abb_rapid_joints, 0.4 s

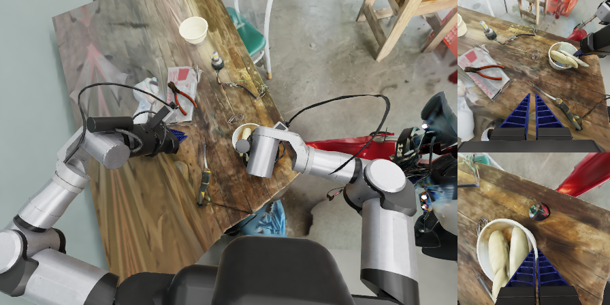R joints -82 -32 64 -94 -56 89 30, 447 -21 37, 40 -5 -92, -63 -74 -23, 5. L joints -49 91 -35 -107 103 53 104, 457 240 162, 45 -46 -77, -71 -70 0, 13. Camera 150 1 862, 33 12 -94, 4 -99 -11
T_ROB_R: MoveAbsJ [-81.6,-31.6,63.7,-93.8,-55.6,89.1,29.6], vmax, fine, tool0;
T_ROB_R: g_MoveTo 5.4;
T_ROB_L: MoveAbsJ [-49.1,90.8,-34.8,-107.3,103.1,52.9,104.2], vmax, fine, tool0;
T_ROB_L: g_MoveTo 13.2;

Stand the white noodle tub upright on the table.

T_ROB_R: MoveAbsJ [-81.6,-31.8,64.0,-94.2,-55.6,89.2,30.0], vmax, fine, tool0;
T_ROB_R: g_MoveTo 20.6;
T_ROB_L: g_MoveTo 67.1;
